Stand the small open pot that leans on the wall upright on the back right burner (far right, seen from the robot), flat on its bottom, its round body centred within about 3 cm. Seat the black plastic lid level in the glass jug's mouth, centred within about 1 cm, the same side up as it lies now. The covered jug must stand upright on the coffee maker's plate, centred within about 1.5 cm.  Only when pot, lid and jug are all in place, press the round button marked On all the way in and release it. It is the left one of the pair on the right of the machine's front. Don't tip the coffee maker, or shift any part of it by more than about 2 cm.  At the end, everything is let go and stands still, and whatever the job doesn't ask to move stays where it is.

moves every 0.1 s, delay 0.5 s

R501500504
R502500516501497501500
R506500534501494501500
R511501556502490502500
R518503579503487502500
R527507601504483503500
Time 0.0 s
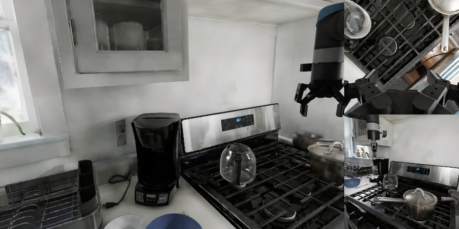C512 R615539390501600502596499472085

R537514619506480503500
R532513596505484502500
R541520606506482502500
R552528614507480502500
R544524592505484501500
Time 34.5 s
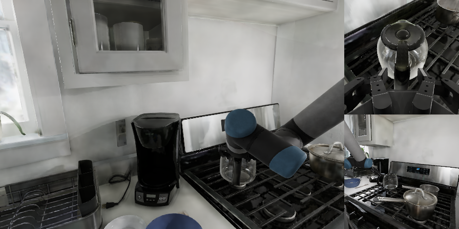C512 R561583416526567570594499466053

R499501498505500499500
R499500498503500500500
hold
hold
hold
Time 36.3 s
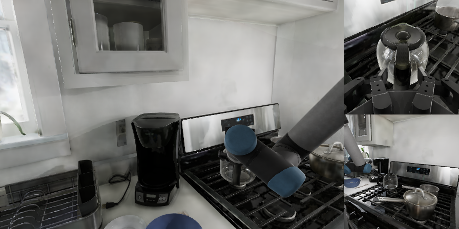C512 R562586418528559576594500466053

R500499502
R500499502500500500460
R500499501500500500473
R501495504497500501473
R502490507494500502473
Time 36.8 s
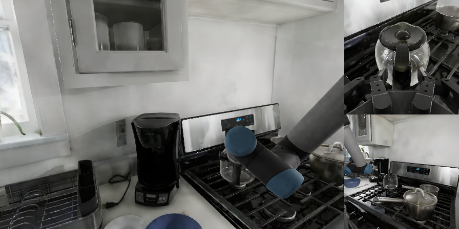C512 R562587419528559576594500466042

R502490507494500502490
R503487509492500502490
R504485510491500503490
R503486508492500503490
R503483506494500502490
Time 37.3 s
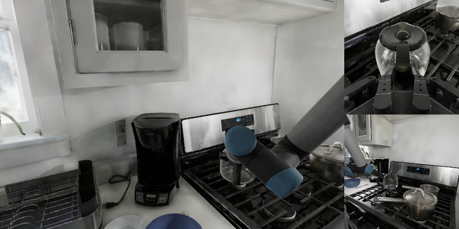C512 R563587420528560575594500466027

R502480504495500502490
R501477503497500502490
R501476503
R500475502
R500474501
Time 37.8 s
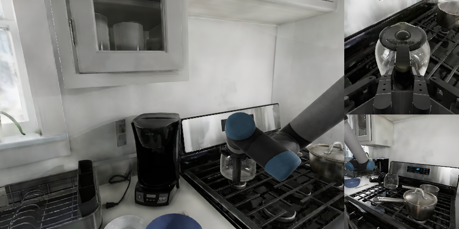C512 R564584423526567570594499466027

R500473501
R500472500
R500473500
R500479500
R500485500
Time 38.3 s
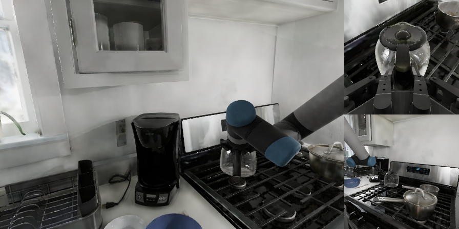C512 R564578423525569567594500466027

R500490500
R500493500
R500495500
R500497500
hold
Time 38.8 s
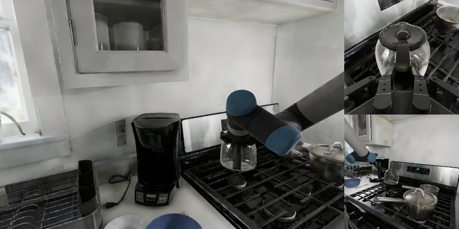C512 R564572424525570567594500466027

hold
hold
hold
R492502497
R471503489498500500490
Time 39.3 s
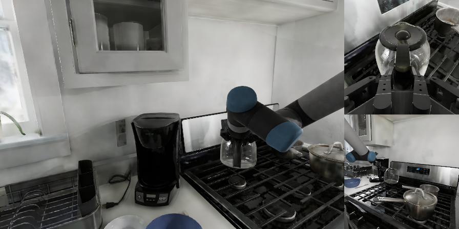C512 R564570424525569568594500466027

R440504475497499500490
R407505457497498501490
R380505435497497500490
R400505442498497500490
R391505425499496500490
R390504411500496499490
R414504426500497499490
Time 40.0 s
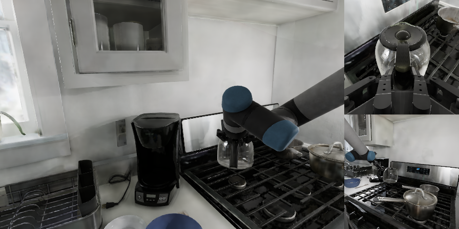C512 R555570421524570567594500466027

R415503416501496499490
R426503418502497499490
R440503428502497499490
R458503447502498499490
R475503466
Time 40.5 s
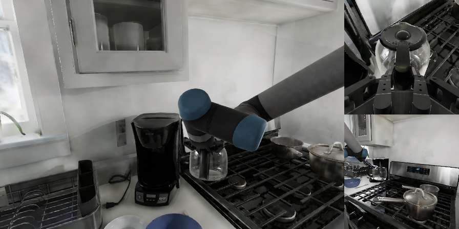C512 R525570403522571567595500469027

R487503481
R494502491
R497502495
R499502498
R500502500
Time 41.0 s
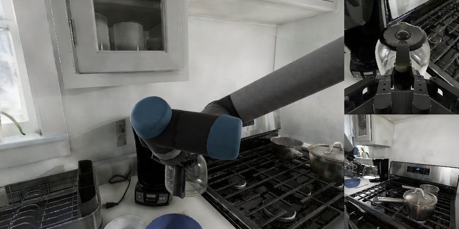C512 R502571381520570569596500472027

hold
hold
hold
hold
R497502505
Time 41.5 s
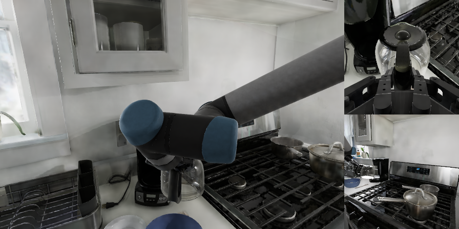C512 R501571378520569569596500472027

R492505508501500500490
R488508510502500499490
R485509512503500499490
R483509514504500499490
R483509514504500499490
R482509515504500499490
R485508513503500500490
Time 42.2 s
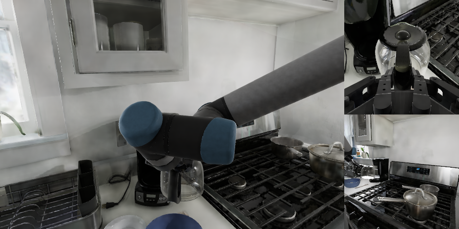C512 R500572379520569569596500472027

R484508512503500499490
R483507512504500499490
R482508512504500499490
R481508513505500499490
R481508513505500499490
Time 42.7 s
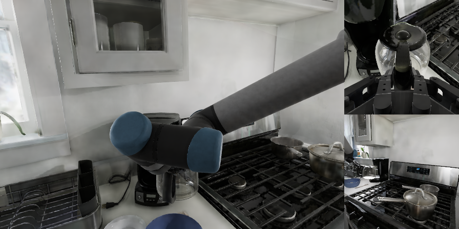C512 R496575383521567572596500472027

R480508513505500499490
R480508513505500499490
R483506511504500499490
R484504512503500500490
R485502514
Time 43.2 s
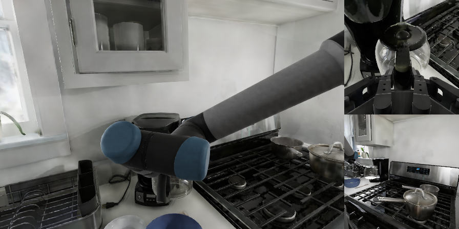C512 R490578388522563574596500472027

R485501516
R484501518
R484500519
R484500520
R484500520501500500490
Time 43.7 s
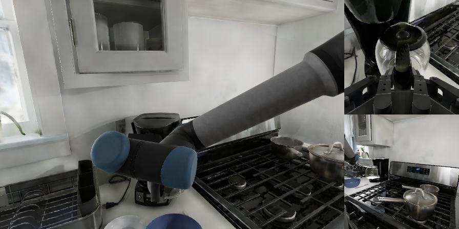C512 R486580391523560577596500472027

R487500517
R489500517
R490499518
R490499520
R490499522
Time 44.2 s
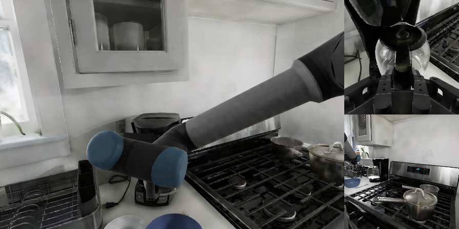C512 R481580396522559577596500472027

R489499523
R491499518
R493499519
R494500519
R495500521
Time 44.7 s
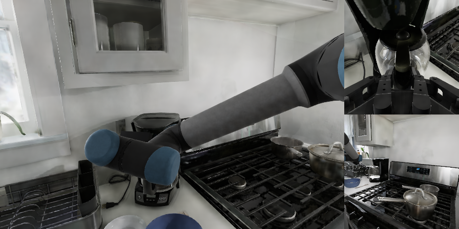C512 R478580402522559578596500472027

R496500519
R496500520
R496500521
R496501521
R497503516
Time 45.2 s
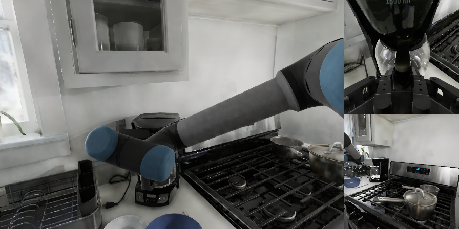C512 R476580408523559578596500472027

R498505511
R498506507
R499507504
R499505502
R499504501
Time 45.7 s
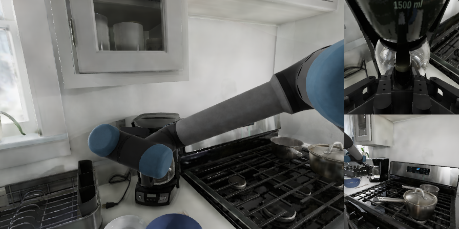C512 R475580414522559578596500472027

R499502500500500500526
R499501500500500500526
R500501500500500500526
R500501500500500500526
R499499494500500500524
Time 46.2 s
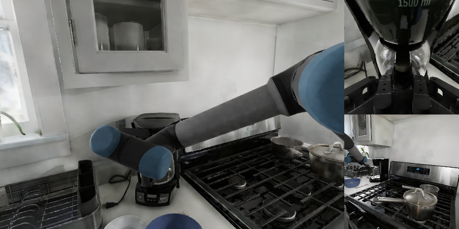C512 R475582416522559578596500472027

R498498488500500500509
R498496483
R498494478
R498492476
R498492476
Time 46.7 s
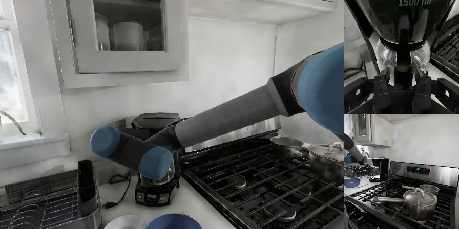C512 R475582416522559578596500472048

R498492476
R499493481
R500495482
R502497483
R503498483
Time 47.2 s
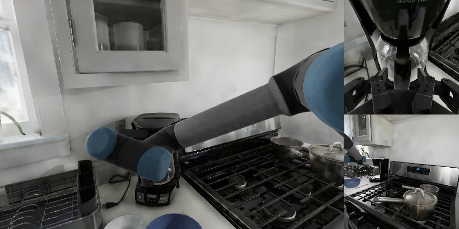C512 R474581411523559578596500472052

R504499484
R504499485
R503499486
R503499487
R503499488
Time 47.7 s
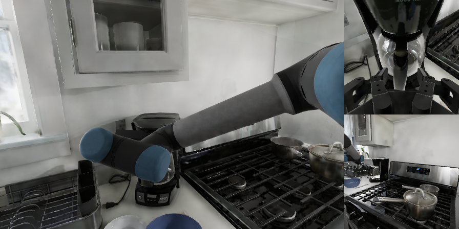C512 R473580406523559578596500472052

R503499489
R503499489
R503499490
R502499491
R502498492
